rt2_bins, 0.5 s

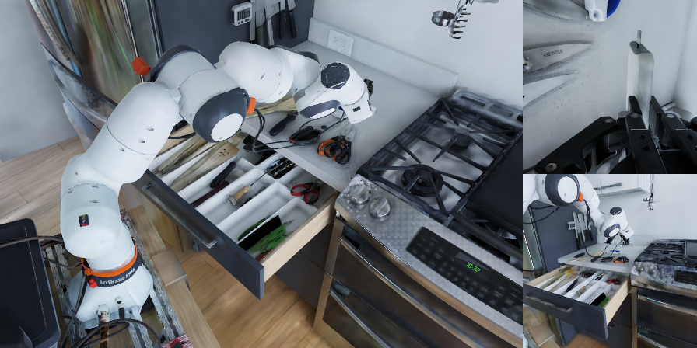R 852 100 113, 68 28 -68, 62 28 74, 13. Camera 33 -660 873, 35 61 -71, 87 -50 0

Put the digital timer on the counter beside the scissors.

0 142 132 94 128 128 126 255
